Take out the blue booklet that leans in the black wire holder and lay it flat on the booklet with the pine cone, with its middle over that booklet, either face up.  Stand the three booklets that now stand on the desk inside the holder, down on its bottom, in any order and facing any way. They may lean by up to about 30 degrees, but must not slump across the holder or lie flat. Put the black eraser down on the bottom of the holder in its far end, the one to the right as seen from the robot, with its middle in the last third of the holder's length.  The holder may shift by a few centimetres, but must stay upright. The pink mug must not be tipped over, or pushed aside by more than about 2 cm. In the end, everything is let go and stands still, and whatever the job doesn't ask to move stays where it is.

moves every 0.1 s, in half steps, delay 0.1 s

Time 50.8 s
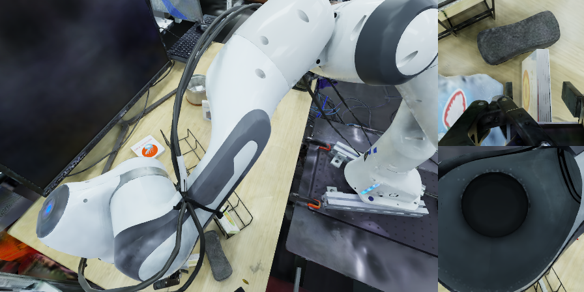C555 R480654267539592496509492401057e551547326

R509492500500502500460
R506492501500500500460
R502494501500500500465
R500498500500500500475
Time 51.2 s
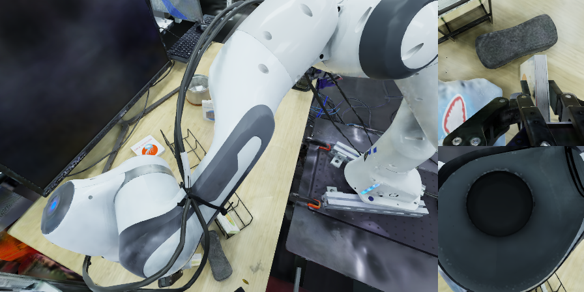C555 R481653267538592495508491401021e552545327

R498502499500500500484
R499504497500500500485
R496504498500500500485
R496502498
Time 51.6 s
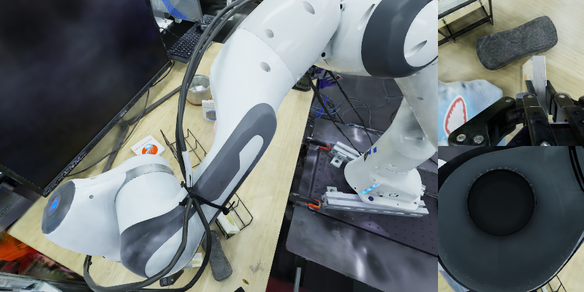C555 R482653267538592495508491401015e552545327

R496502498
R496502498
R496502498
R489488499
R481474498
R479452501500504500490
R484432506504510497490
R494412513504516495490
R500400518507520495490
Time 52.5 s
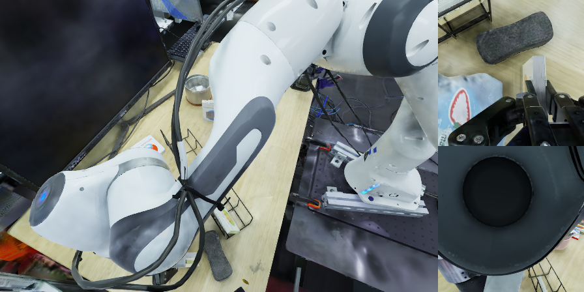C555 R479648267537593493504491401015e552544327

R506392525510522494490
R508392530510524494490
R508396537510526494490
R509402546510528494490
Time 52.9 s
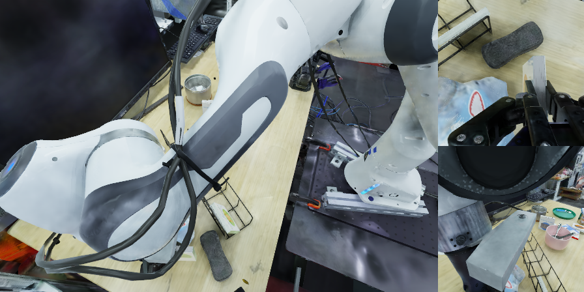C555 R478634269538592492492494400015e556539328

R510414563511532492490
R511424574511536492490
R511440588511538492490
R514456596512538490490
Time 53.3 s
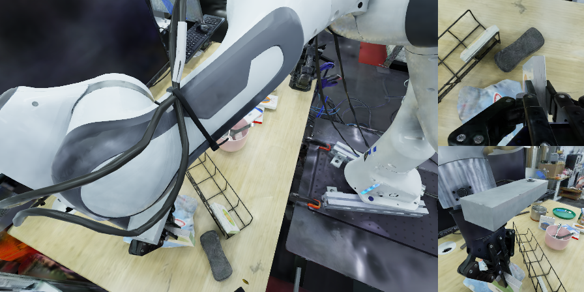C555 R477621278538592488473499404015e560533331

R518472600512536490490
R522482602512536490490
R523488600511534492490
R525488599511534492490
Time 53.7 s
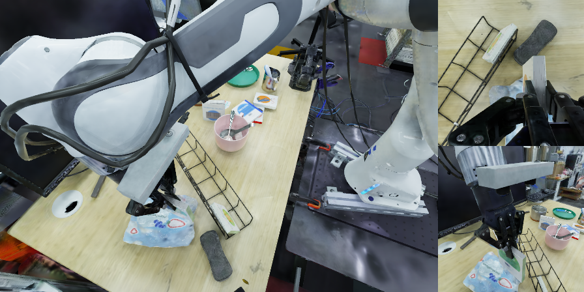C555 R477618291538591485457503410015e563529334

R523488598511534492490
R523488595512536493490
R523488595512536493490
R522488593510534494490
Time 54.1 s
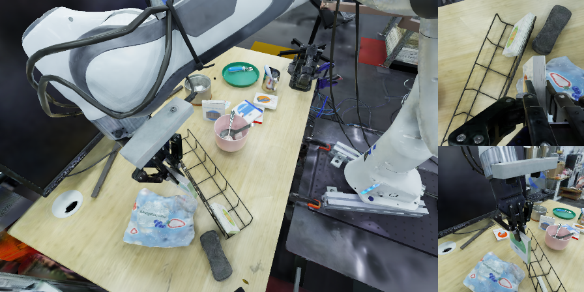C555 R477617306538591483442509419015e566527338

R522488593510534494490
R520488592510534494490
R520492592510536494490
R519496589510538494490
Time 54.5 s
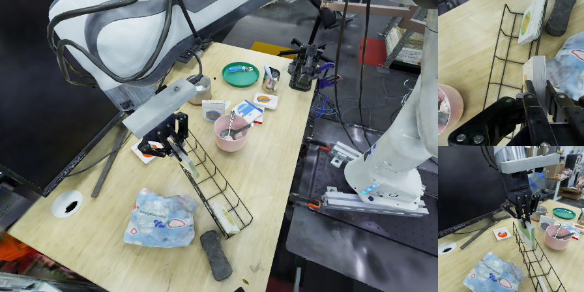C555 R478616322536591480427515434015e569524342

R518518578508532493490
R516538568507526495490
R512564539504516497490
R509584518501508498490
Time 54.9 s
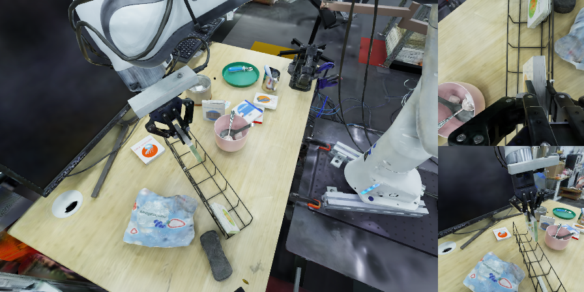C555 R479619334535591478418519445015e570524345

R508596502
R505602494
R503574495
R500568496
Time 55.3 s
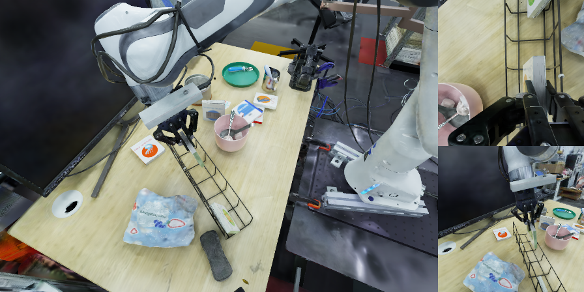C555 R481633335535591477417519448015e569526346

R499560497
R498558499
R500546500
R500542500
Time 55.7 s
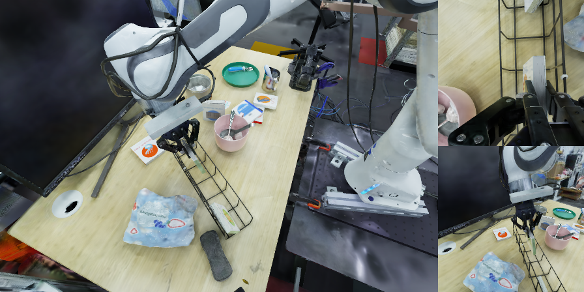C555 R481640335535591476416518449015e567528347

R500538500503496499490
R499536502504496500490
R499534502504494500490
R501532503504494500490
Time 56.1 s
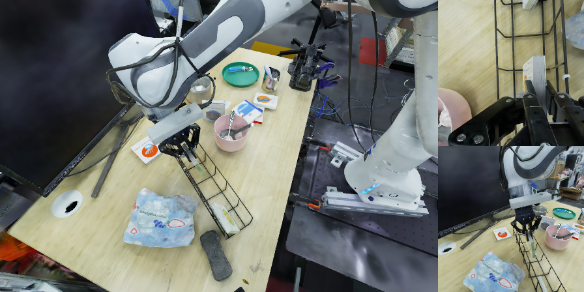C555 R481644335534591476416518449015e565530348

R501530503505494498490
R501530503504494497490
R500528504503494499490
R498524504503494499490
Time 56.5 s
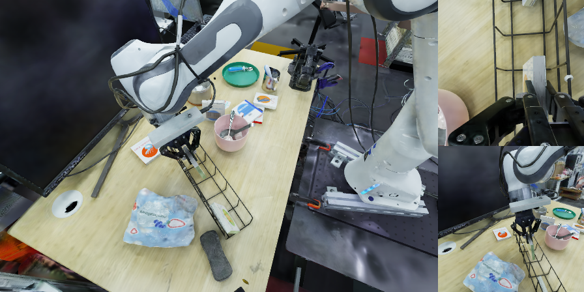C555 R481647334535591476416519449015e564531348

R498518504504494500490
R500512504504494500490
R500510504504494500490
R500508504504494500490
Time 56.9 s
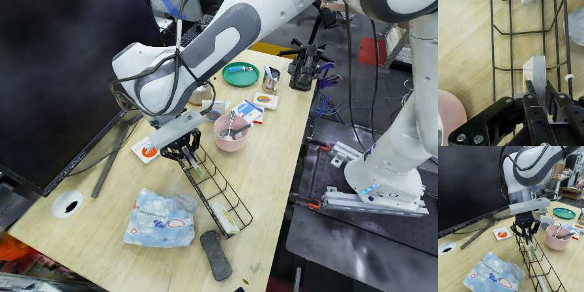C555 R481649334535591476416518449015e564532348

R501508503503494499490
R501508503
R500506500
R499504502
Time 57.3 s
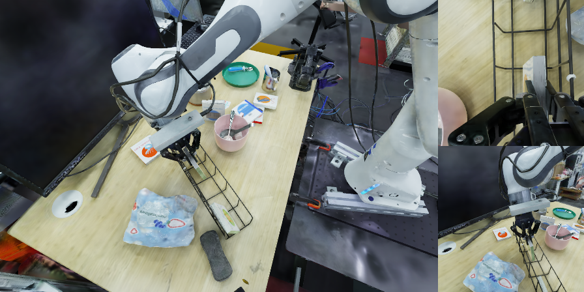C555 R481650335535591478417519448015e563532348

hold
hold
R497498501
R496498500
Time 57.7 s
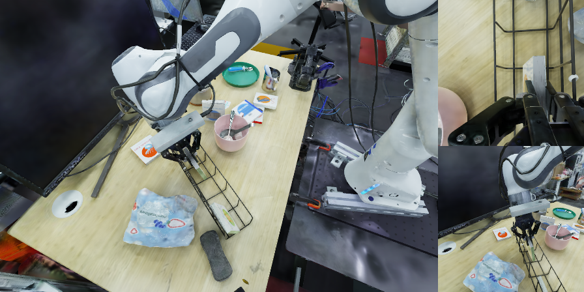C555 R481650335536591478417520447015e563532347

R496498500
hold
hold
hold
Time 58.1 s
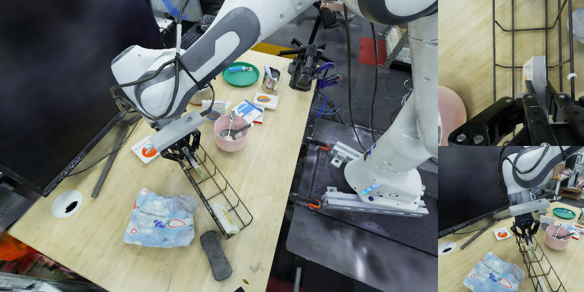C555 R481650335535591478417519447015e563532347

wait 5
R502502496
R500506491
R499510488
R497514488
R496512489
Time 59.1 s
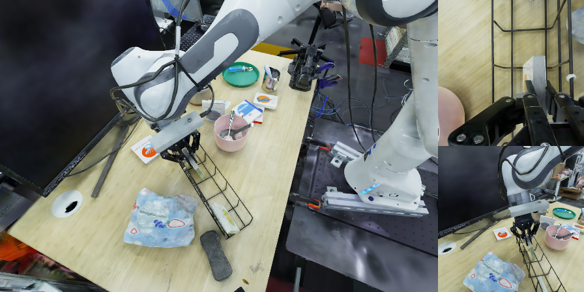C555 R481651334536591478418519447015e563533348

R496508494
R495506496
R495502497
R498500499502502501514
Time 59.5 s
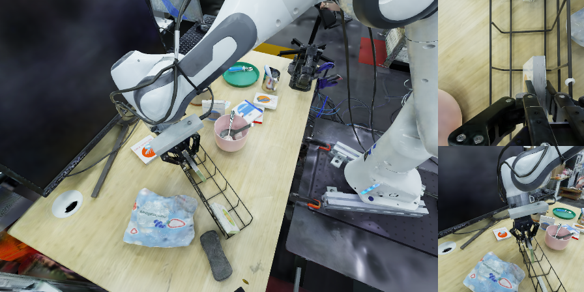C555 R481652333536590478418520446015e562533347

R501498503502502501509
R498474499502502501509
R493448497
R490422493
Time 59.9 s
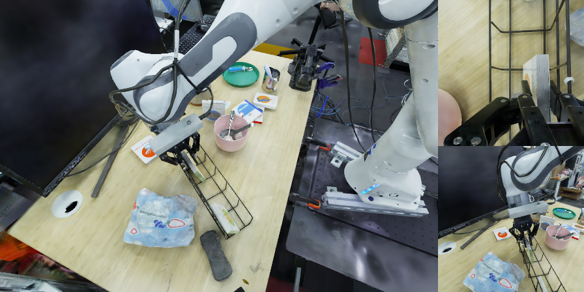C555 R480651334536591478418519446023e562533347

R490404488
R511422463500504504505
R532448438499506511505
R557474419497508514510
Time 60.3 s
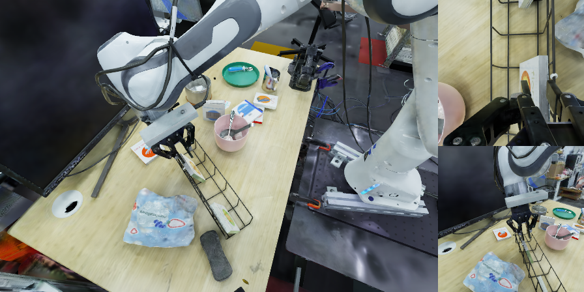C555 R477640331534591477418517446029e565529345

R571492412498510517506
R581496415498510517510
R584496419500510518505
R584494423499512520511
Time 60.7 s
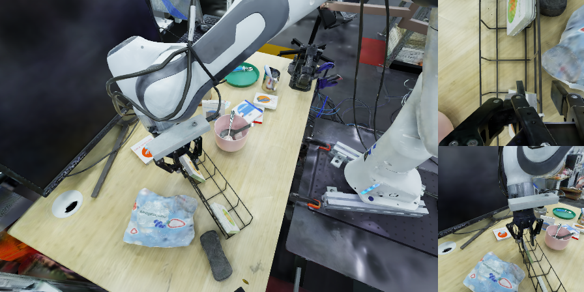C555 R483640317526593474416509446039e572522341

R583492425501512521506
R584492427501512521511
R584494427501510521505
R581494428500510522511
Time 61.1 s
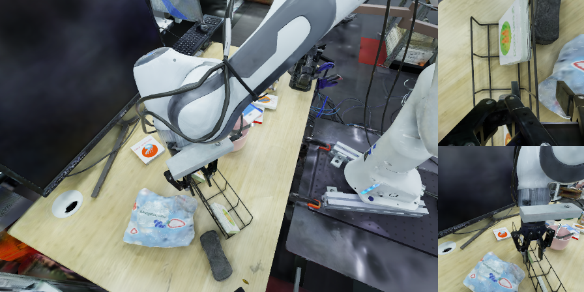C555 R490639306518594471414501449048e580515336

R581494430500510522507
R579496434500508522511
R579496438500508522505
R576502439501508525511
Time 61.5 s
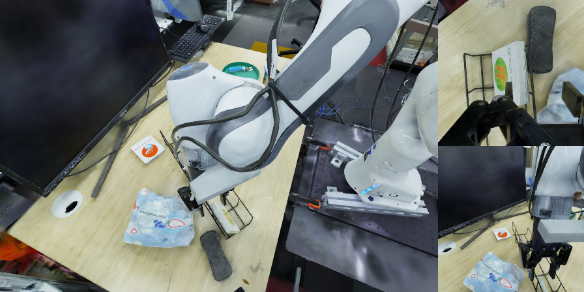C555 R499639290507594467413490452063e590510329

R575508441501508525506
R575520445507508521510
R573530451514510516505
R565544458520512510506
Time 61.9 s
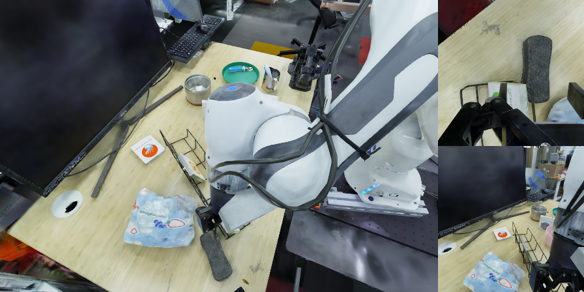C555 R507641279497594467413482454073e597507324

R557556461522514506500
R534566463522514504505
R511574459521514503500
R483572461515512501500
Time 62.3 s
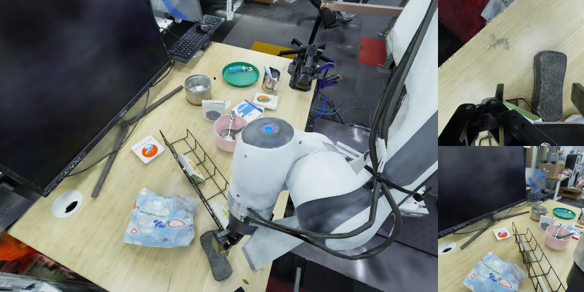C555 R513647272494597477412484455077e596508322

R464564465507510499500
R452550470503508499500
R459534480501506498500
R464526483500506500500
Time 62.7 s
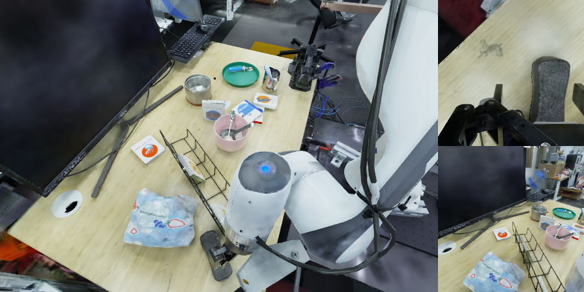C555 R510655268494598483411487456078e586512321

R470520483
R474516485
R477514487
R480514490501504498500
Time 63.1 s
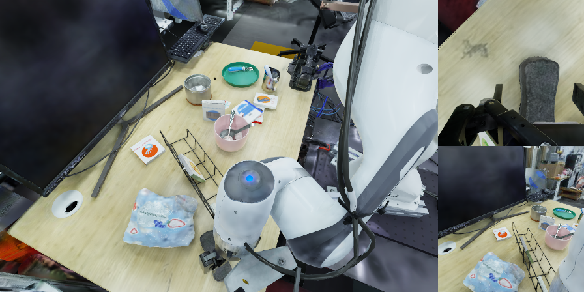C555 R506658266494598483411487457078e580515321

R482512491
R484512492
R486512493
R491510496
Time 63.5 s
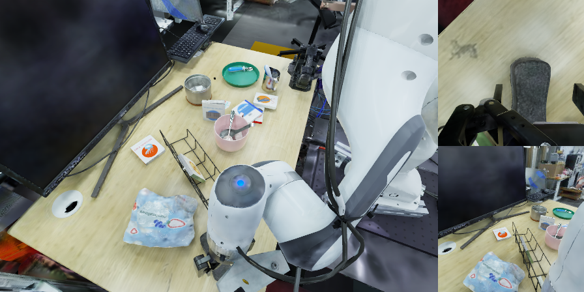C555 R502659264494598482411486457078e577517321

R496508498
R502506501
R504504502
R505504503
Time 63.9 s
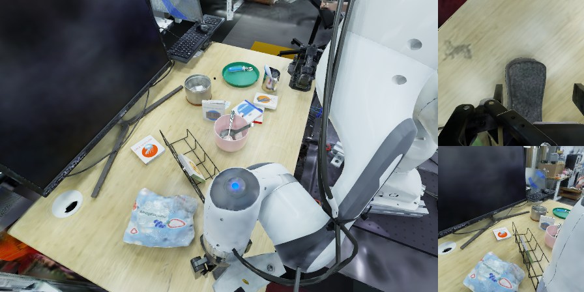C555 R501660264494598482410487458078e576518320

R504502502
hold
hold
hold
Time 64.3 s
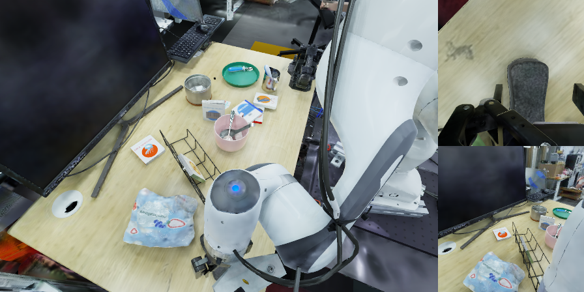C555 R502661264494598483410488459078e576518320

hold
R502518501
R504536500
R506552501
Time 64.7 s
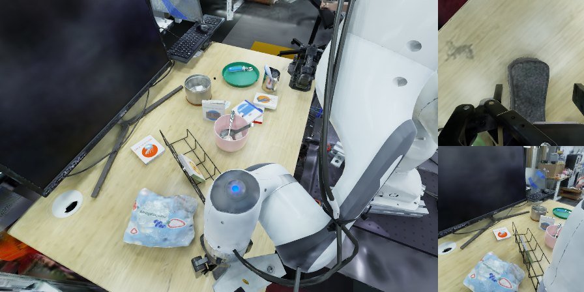C555 R502662264495599484410489458078e575519320

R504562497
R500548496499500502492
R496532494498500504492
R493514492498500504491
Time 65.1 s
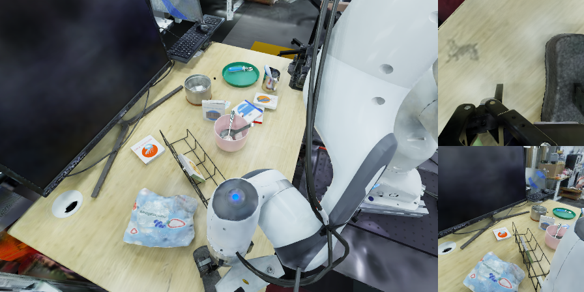C555 R503668265496599485410490458073e572521319

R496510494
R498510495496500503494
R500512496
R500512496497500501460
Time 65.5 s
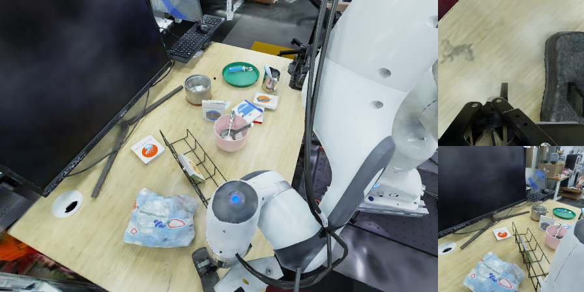C555 R502668264494599485410488458063e572522318

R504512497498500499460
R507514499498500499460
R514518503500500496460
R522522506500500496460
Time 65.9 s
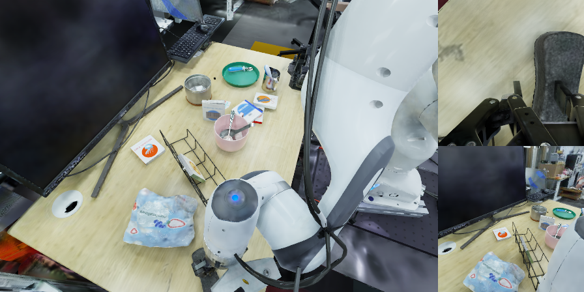C555 R499667263491598483410485459031e572522318

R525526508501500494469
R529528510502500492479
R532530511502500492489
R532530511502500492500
